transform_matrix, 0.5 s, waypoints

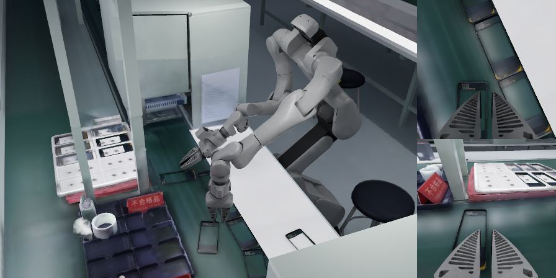R 561 -41 44, 78 -9 -61, -11 -99 0, 23. L 535 355 48, -5 -14 -99, -93 38 -1, 23. Camera 990 1484 1273, -28 -78 -56, -94 34 0
right matrix: 0.609 -0.115 0.785 0.561 -0.069 -0.993 -0.092 -0.041 0.790 0.002 -0.613 0.044; gripper: 0.023
left matrix: -0.376 -0.926 -0.047 0.535 -0.915 0.379 -0.138 0.355 0.145 -0.009 -0.989 0.048; gripper: 0.023

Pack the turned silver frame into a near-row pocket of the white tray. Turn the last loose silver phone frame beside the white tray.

right matrix: 0.609 -0.122 0.784 0.558 -0.075 -0.993 -0.097 -0.041 0.790 0.000 -0.613 0.042; gripper: 0.024
left matrix: -0.387 -0.921 -0.051 0.533 -0.911 0.391 -0.130 0.361 0.140 -0.004 -0.990 0.046; gripper: 0.024
